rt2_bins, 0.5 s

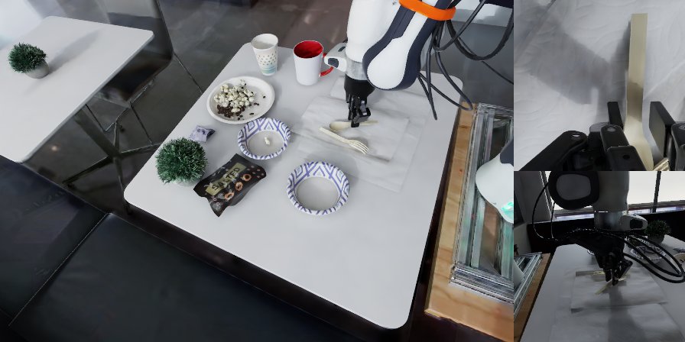R 372 -89 30, 0 0 -100, -52 86 0, 26. Camera 273 516 669, 36 -45 -82, -89 -43 -15

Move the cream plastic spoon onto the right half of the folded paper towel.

0 128 128 128 128 128 127 255
